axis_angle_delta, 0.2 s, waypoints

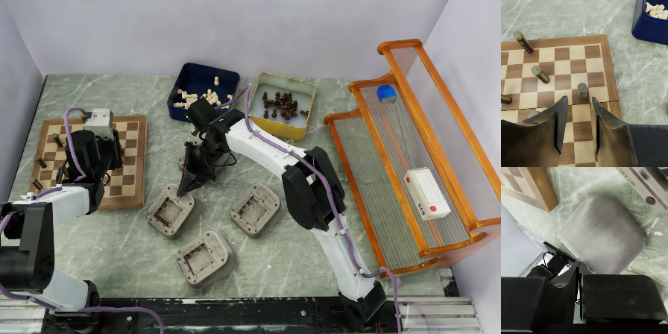R 292 115 81, -18 58 -79, -10 -81 -57, 0. L 413 300 93, 92 -1 -39, -1 -100 -1, 29. Camera -171 -6 968, 51 -5 -86, -2 -100 5

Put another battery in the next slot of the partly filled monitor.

right position: 0.1 -1.7 -2.4; rotation: -1.00 -0.07 -0.04 2.5
left position: 0.6 -0.2 1.0; rotation: -0.17 -0.97 -0.19 2.4; gripper: 3.0
